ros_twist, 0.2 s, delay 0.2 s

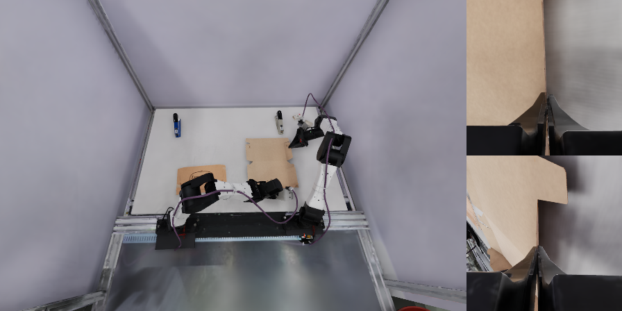R 422 -315 38, 12 76 -64, -2 -64 -76, 2. L 172 -154 28, 37 -55 -75, -89 2 -46, 2. Camera -140 39 951, 49 -1 -87, -3 -100 0

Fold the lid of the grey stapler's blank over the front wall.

right_twist: {linear: {x: -0.001, y: 0.007, z: -0.001}, angular: {x: 0.00, y: -0.01, z: -0.01}}
right_gripper: {position: 0.000}
left_twist: {linear: {x: 0.029, y: -0.002, z: 0.004}, angular: {x: 0.01, y: 0.72, z: 0.01}}
left_gripper: {position: 0.000}
